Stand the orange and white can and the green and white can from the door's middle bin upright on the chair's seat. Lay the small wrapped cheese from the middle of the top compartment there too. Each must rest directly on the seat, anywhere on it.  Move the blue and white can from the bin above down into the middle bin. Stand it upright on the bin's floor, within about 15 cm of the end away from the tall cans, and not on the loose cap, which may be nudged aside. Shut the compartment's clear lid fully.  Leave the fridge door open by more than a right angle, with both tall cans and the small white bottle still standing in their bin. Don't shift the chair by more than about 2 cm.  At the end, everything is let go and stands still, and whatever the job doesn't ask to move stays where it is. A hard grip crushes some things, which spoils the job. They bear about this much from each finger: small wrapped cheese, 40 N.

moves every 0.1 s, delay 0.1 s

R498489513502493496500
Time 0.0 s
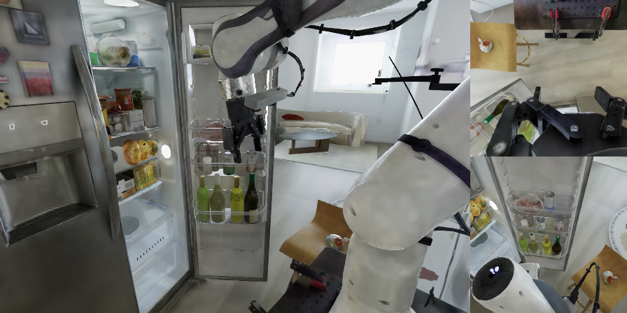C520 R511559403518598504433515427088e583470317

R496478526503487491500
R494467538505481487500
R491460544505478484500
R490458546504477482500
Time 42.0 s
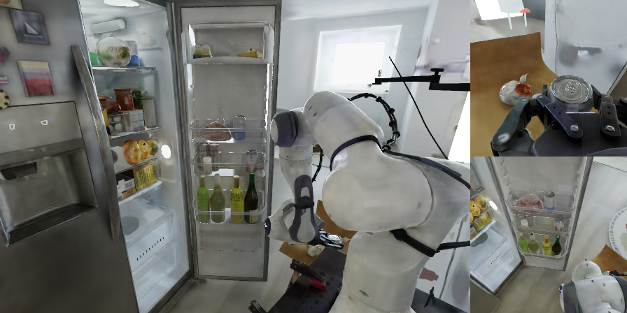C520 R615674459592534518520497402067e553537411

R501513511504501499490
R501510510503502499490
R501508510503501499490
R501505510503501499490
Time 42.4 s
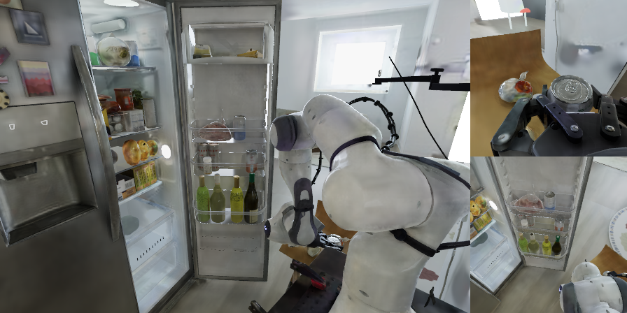C520 R615676459592534518520497402067e553539412

R501503510503501499490
R501502510503501499490
R501502510503501499490
R501502508503501499490
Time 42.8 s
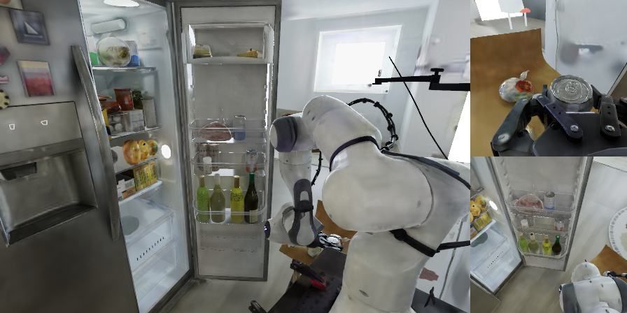C520 R615677460592534518520498402067e553540412

R501502505
R501501502
hold
R500497499
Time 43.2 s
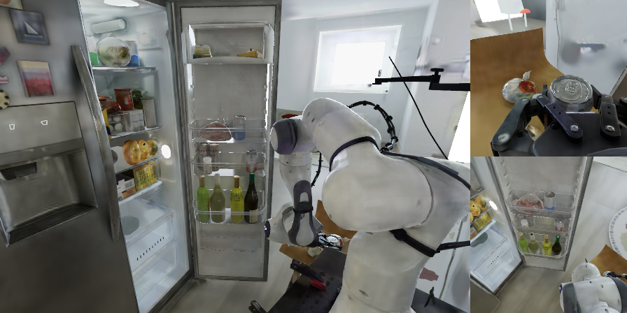C520 R615678461592533519520500402067e553542412

R499496499
R499496499
R499497499
R500498499
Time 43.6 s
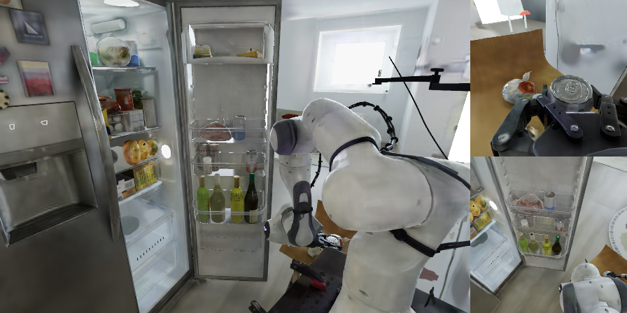C520 R615678461593532518519500402067e553542412

R500498499
hold
hold
R500498499500500500521
R500498499500500500521
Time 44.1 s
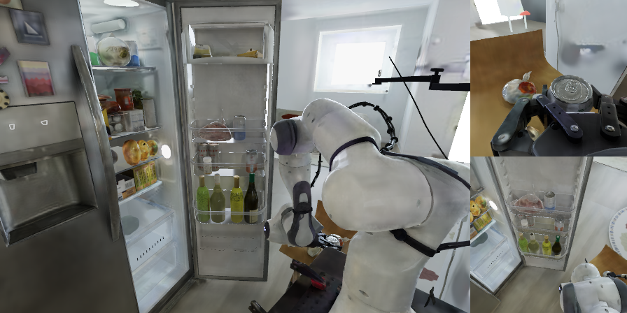C520 R615678461593532518519500402067e553542412

R500498499500500500521
R499500499499500501514
R485496495
R471491492
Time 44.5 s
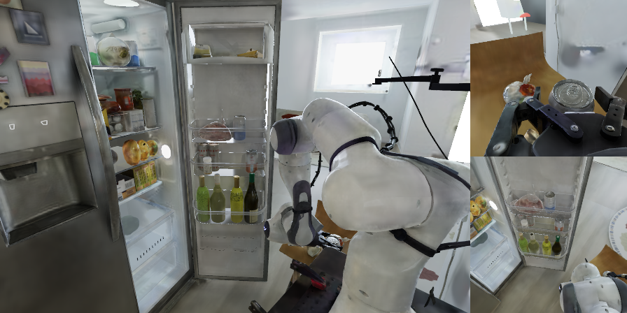C520 R615677462593531518519500402088e553542412

R459486489
R466486492
R465483493499498500495
R465481494499497500495
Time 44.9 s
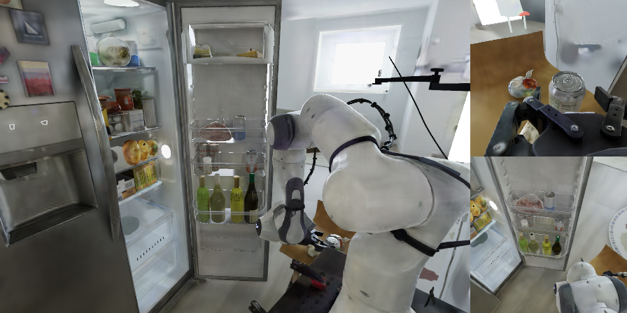C520 R605674460593532518519501402087e549538411

R462479494499497500500
R456470504499491500500
R451462513499486499500
R449455522499481499500
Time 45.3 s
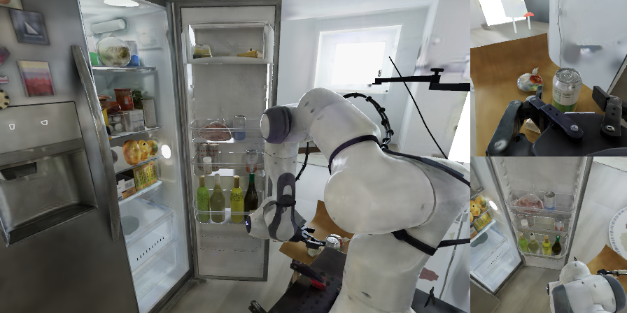C520 R594668461592532522523502403082e544533408

R448451529498477498500
R450450531498475498500
R451450532498475498500
R452451532498475498500
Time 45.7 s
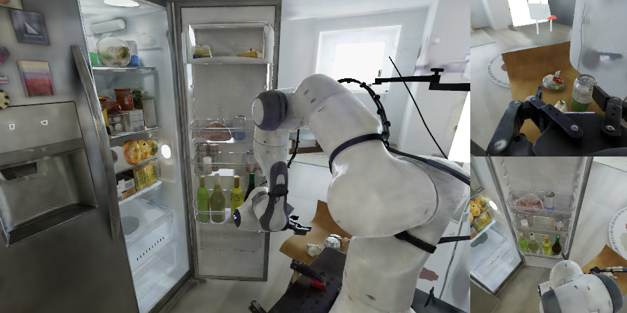C520 R578655470586531540541503409082e538522403

R451452532498474499500
R451454532498474499500
R450455531497474499500
R449457531496474499500
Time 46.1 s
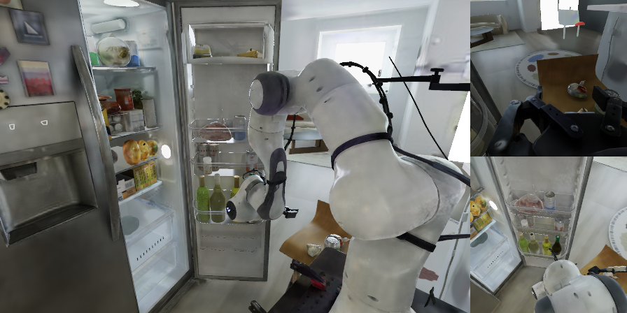C520 R563640480575528560561503421082e536511397

R449458531496474499500
R449458531496474499500
R449458530496474499500
R448458530496474499500
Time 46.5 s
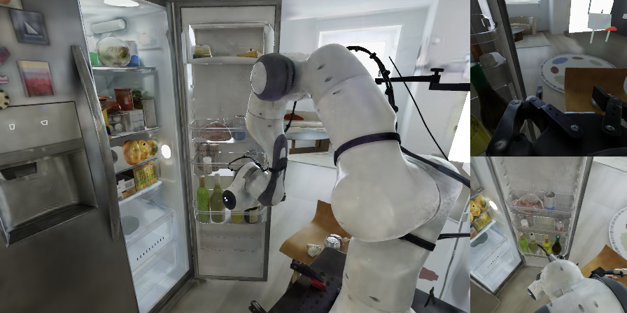C520 R548626491560526576578503438082e536502392

R448459530496474498500
R448459530496474498500
R448460529496474498500
R447460530497475497500
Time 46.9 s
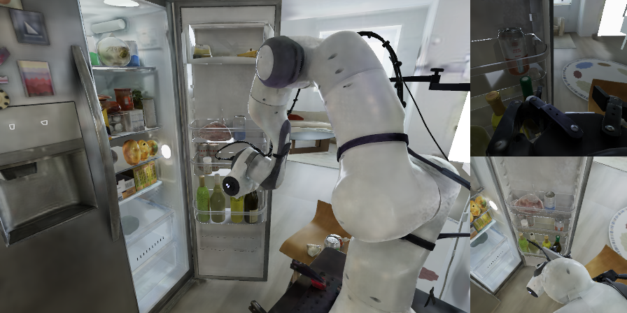C520 R533612501540526588591503458082e538495387

R446460532497475497500
R460474524497481497500
R476489515496487497500
R489502507496493497500
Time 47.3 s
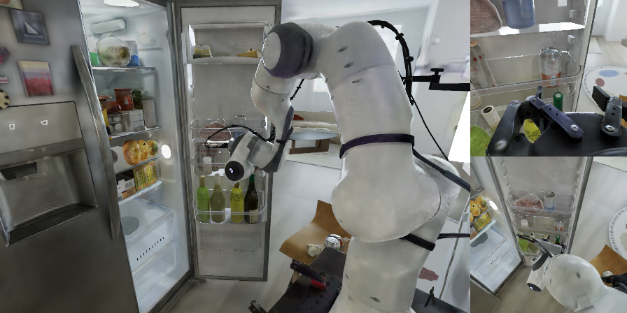C520 R520599509522525594597503476082e541491383

R494508504496495497500
R495509503496496498500
R495509503496496498500
R496508504497496498500
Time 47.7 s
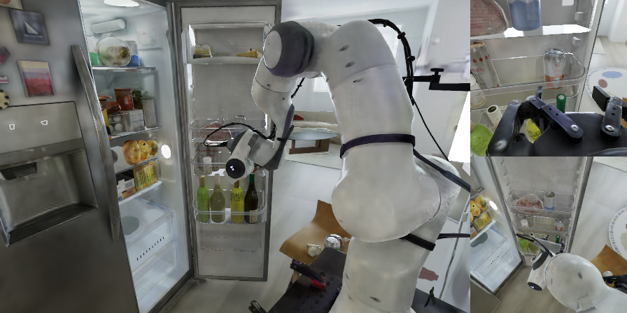C520 R519598509520526595598502479082e541490383

R497506504498498498500
R498505504
R498504502
R498503501
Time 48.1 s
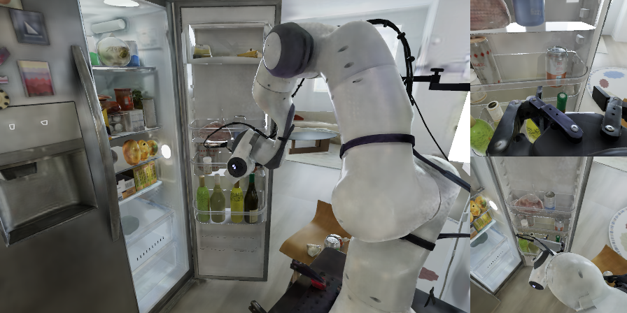C520 R519599510518528594598500481082e541491383

hold
hold
hold
hold
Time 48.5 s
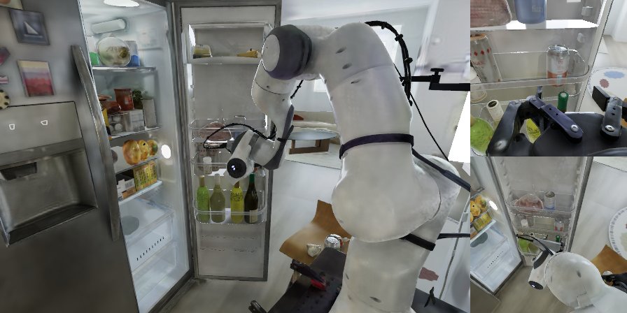C520 R518600510518528594598499482082e541491384

hold
hold
R502499499
R502499499
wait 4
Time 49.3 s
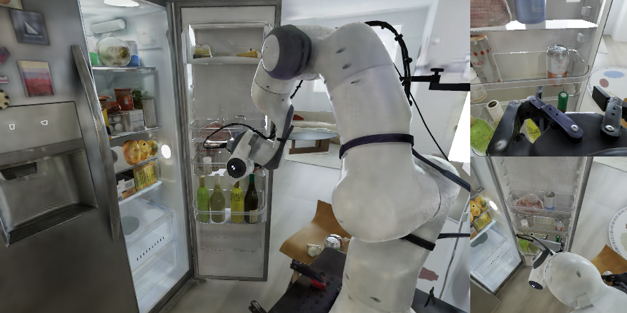C520 R518600510518528594598500481082e541491384

R502501514
R504503529
R504506541
R505510549
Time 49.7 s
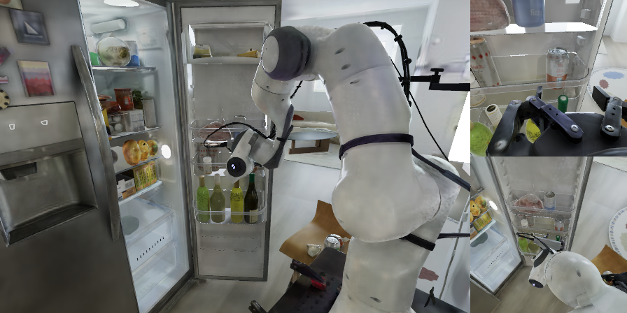C520 R519599513519527595598500481082e541492385

R506512554
R506513554
R506512555
R505512555
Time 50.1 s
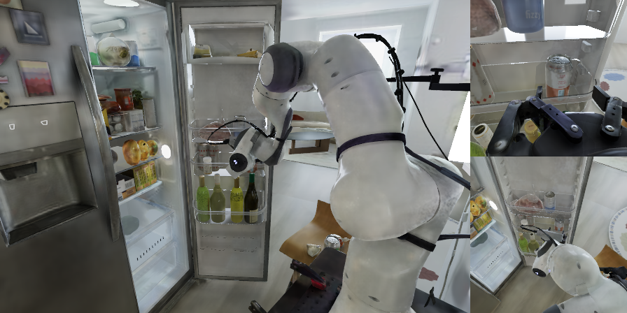C520 R521599526519527594598500480082e541499391

R505511553
R503511541
R503511536
R502511531
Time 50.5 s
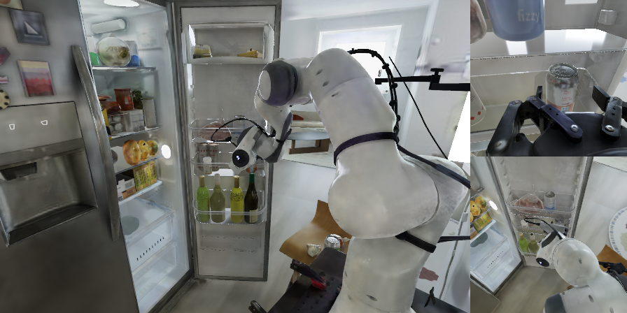C520 R523600538519527594598500480082e542506397

R502509529
R503509526
R503508523
R503509520
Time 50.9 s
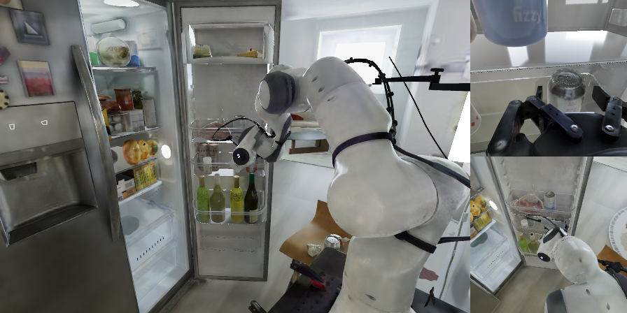C520 R524601545519527595598499480082e542512400

R503508518
R503508516
R504508516
R504508514
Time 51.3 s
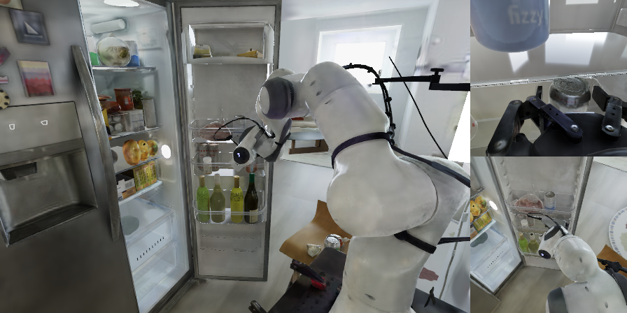C520 R524601549519527595598499481082e543515402

R504508512
R503508509
R503508506
R503508505
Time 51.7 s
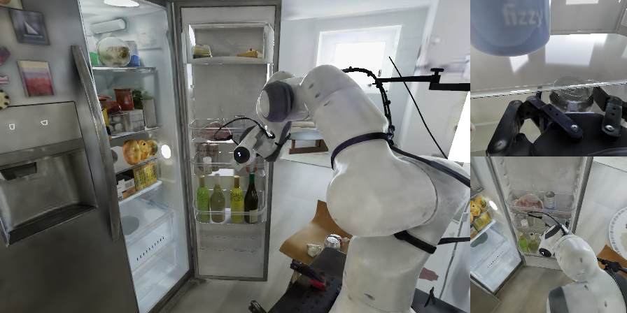C520 R525601551519526595598499481082e543517403

R503508504
R503506504
R502504503
R500502502
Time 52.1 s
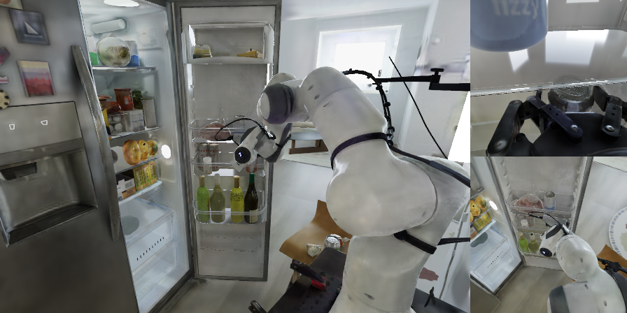C520 R525602552518527594598499481082e544518404

hold
hold
hold
hold
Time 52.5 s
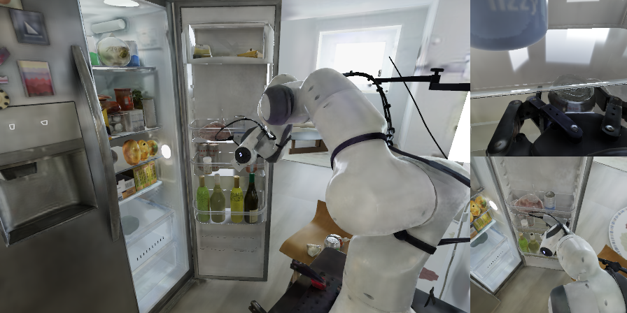C520 R525603552518528594598500481082e544519404

hold
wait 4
R501500499500500500460
R501500499500500500460
R500499499500500500460
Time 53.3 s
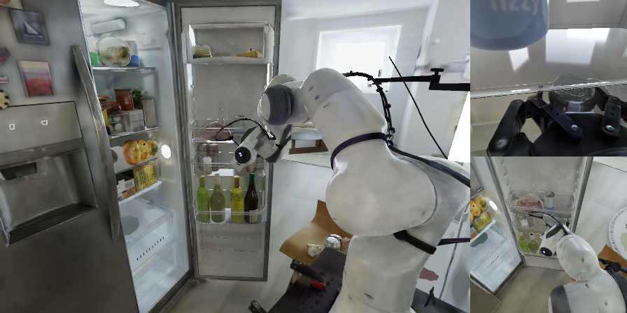C520 R525603552518528594598500481075e544519404

R500499499500500500460
R500499499500500500460
R500499499500500500460
R498490493508500500460
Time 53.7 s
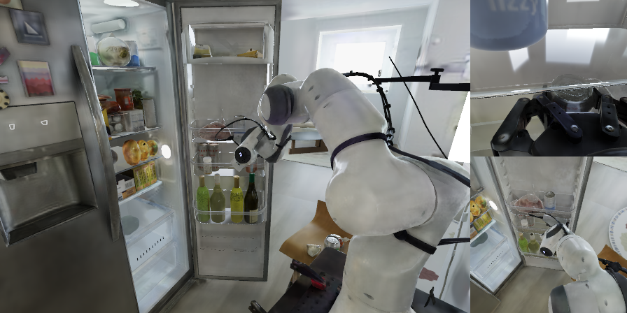C520 R525603552518528594598500481067e544519404

R497481488516500500490
R495474483524500499490
R493468478528499499490
R492464476530499500490
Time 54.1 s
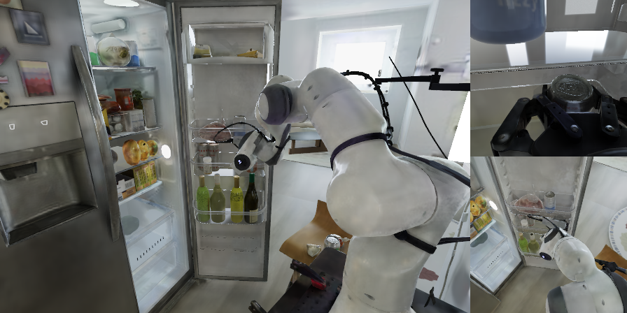C520 R525602551519516597598500480067e542519403

R492461476531498500490
R493461476532498500490
R493463477532497500490
R492467479533497500490
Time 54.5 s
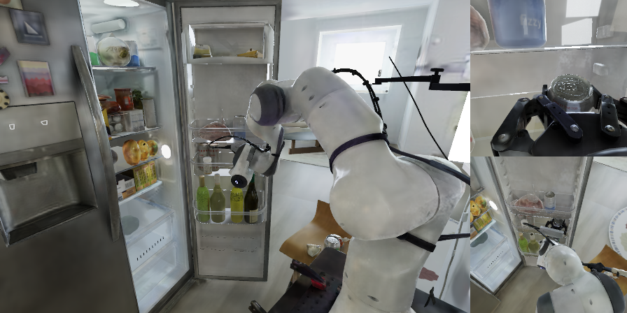C520 R524596545521490597598504479067e536519401

R490471480533496499490
R489473481534495499490
R488474480534495498490
R487469474531494499490
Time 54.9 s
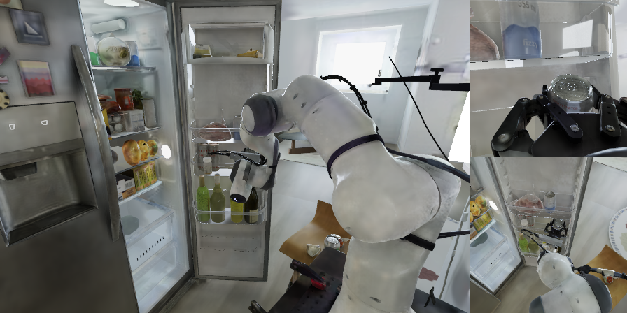C520 R524592539522464591598507480067e531525401

R486464467529494499490
R486465471523495500490
R487458459517495500490
R489451446512496501490
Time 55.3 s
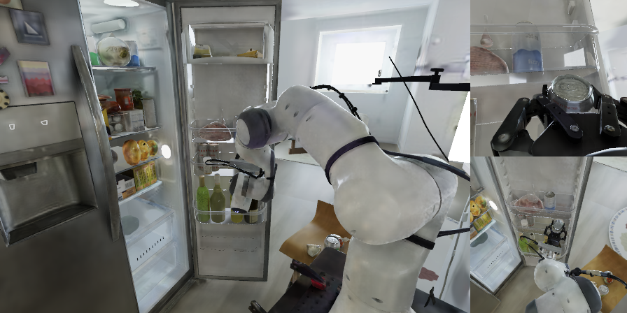C520 R522588531519445581598509483067e527531401

R491452439508496501490
R493453436505496502490
R496456437503496502490
R500462450503497502490
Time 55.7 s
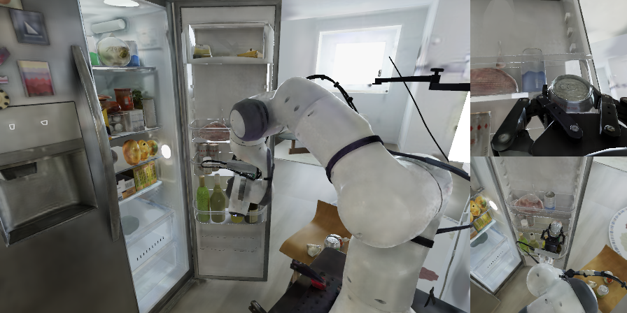C520 R519581518518441578598508484067e523524396

R511478457500499503490
R521492462496502505490
R524498466496502506490
R526506474494503507490
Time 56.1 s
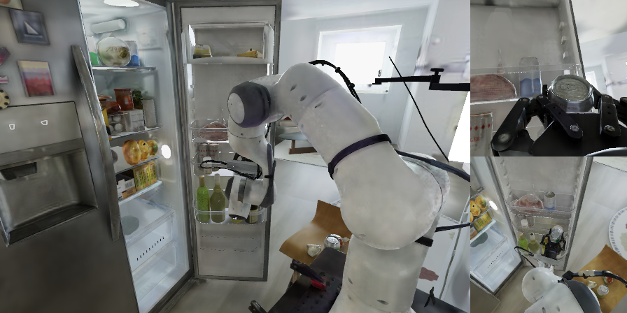C520 R522580508521445581598508481067e522516391

R527511482492504507490
R530516488491505508490
R523508493494504507490
R525509495494505508490
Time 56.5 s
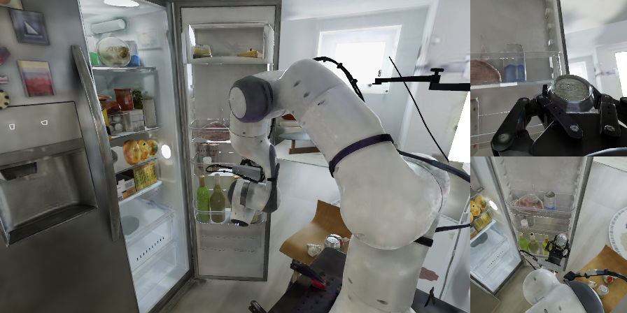C520 R530589503528454584596509473067e523514391

R526511496493505508490
R529516495491506509490
R523509496494504507490
R524509496494505507490
